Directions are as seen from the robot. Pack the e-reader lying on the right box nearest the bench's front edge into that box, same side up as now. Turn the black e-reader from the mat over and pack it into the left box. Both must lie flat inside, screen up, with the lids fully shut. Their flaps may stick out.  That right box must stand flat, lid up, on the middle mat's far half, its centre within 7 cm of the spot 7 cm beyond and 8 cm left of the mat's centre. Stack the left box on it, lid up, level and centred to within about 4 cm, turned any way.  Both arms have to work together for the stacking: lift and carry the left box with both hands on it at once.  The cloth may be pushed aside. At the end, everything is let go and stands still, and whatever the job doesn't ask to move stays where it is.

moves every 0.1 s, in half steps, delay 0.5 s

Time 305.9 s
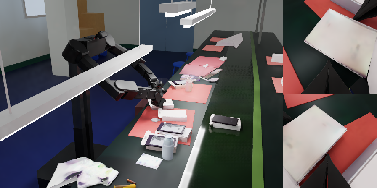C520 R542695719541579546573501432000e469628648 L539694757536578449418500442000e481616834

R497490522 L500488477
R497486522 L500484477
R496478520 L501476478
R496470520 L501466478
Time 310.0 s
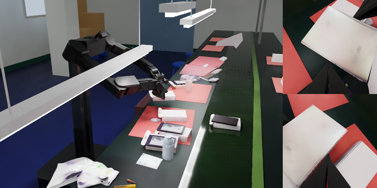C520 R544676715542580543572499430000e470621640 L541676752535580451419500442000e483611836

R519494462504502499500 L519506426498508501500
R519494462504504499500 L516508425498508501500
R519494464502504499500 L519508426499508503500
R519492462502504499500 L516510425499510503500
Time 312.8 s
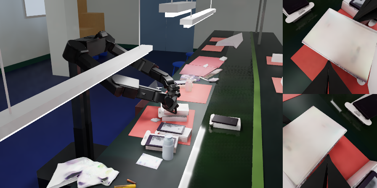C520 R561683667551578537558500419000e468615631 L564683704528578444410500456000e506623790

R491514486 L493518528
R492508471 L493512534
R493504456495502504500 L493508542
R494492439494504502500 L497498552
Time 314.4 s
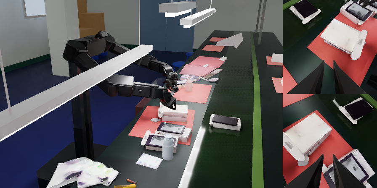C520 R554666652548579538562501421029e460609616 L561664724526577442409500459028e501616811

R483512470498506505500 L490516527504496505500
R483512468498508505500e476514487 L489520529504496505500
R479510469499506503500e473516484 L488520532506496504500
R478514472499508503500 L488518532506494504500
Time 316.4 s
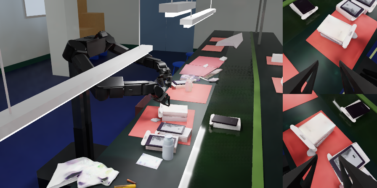C520 R542660650549578539561501421057e447611605 L550660732525578442409499459055e493614824

hold
hold
hold
hold
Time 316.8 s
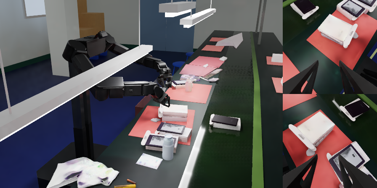C520 R542660649549579538561501421057e447611605 L551660733526578443409499458055e493614824

hold
hold
hold
hold
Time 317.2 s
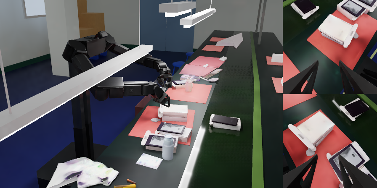C520 R542660649549579538561501420057e447611605 L551660733526578443409499458055e493614824

hold
hold
hold
hold
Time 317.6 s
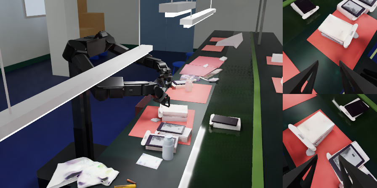C520 R542660649549579538561501420057e447611605 L551660733526578443409499458055e493614824

hold
hold
hold
hold
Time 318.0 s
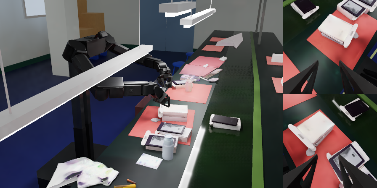C520 R542660649549579538561501420057e447611605 L551660733526578443409499458055e493614824

done
